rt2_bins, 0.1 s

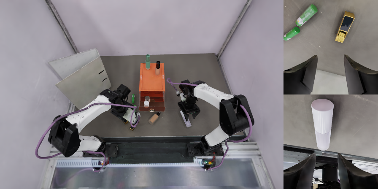R 180 -237 61, -13 -4 -99, 32 -95 0, 41. L 220 181 102, 9 -17 -98, -81 56 -17, 49. Camera -155 30 924, 51 3 -86, -1 -100 -4

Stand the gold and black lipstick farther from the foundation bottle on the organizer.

0 128 128 128 128 128 128 132 126 128 123 132 130 123 106
